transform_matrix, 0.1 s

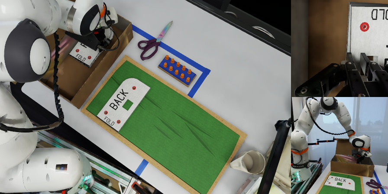R 491 165 27, -20 2 -98, 9 100 1, 19. Camera 142 -297 1051, 22 17 -96, 45 -89 -5
matrix: -0.977 0.085 -0.195 0.491 0.083 0.996 0.022 0.165 0.196 0.006 -0.981 0.027; gripper: 0.019

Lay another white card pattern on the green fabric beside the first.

matrix: -0.977 0.085 -0.194 0.481 0.084 0.996 0.014 0.158 0.194 -0.003 -0.981 0.036; gripper: 0.000
